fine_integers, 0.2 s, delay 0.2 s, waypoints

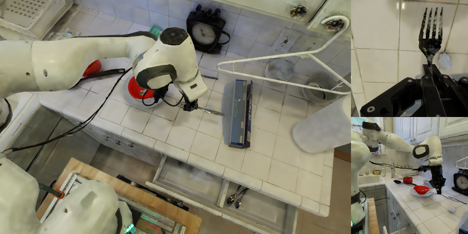R 496 -112 129, 1 -25 -97, 100 10 -1, 7. Camera 166 -173 811, 35 15 -93, 40 -92 0
49627,-11239,12875,19821,21902,-2631,722

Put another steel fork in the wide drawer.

38998,-21914,13141,20125,22846,-2742,0
